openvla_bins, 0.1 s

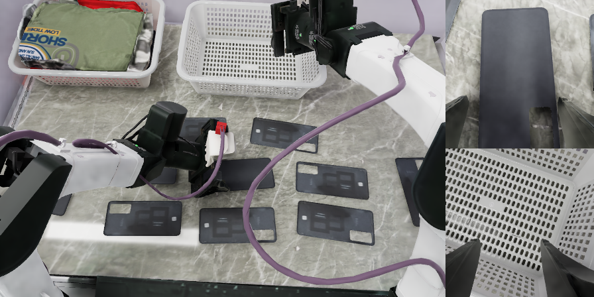R 140 -242 717, -26 -48 84, 96 -26 14, 58. L 6 45 729, 88 16 45, 6 90 -43, 85. Camera 702, 0 -46 -89

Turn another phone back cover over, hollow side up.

128 128 128 128 128 128 174 128 129 129 127 128 128 255
